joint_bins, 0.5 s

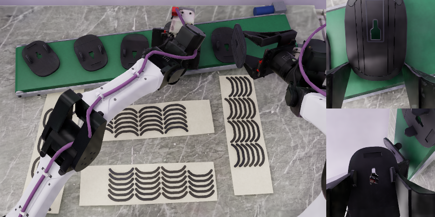R joints -5 107 58 26 -32 88, 495 -226 152, 83 46 -33, -37 1 -93, 65. L joints -40 143 121 -23 -28 -24, 520 -44 60, 79 -4 -62, -7 -100 -2, 79. Camera 2 -5 863, 39 -1 -92, 3 -100 2

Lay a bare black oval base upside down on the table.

128 128 128 128 129 127 146 128 127 126 130 128 128 194
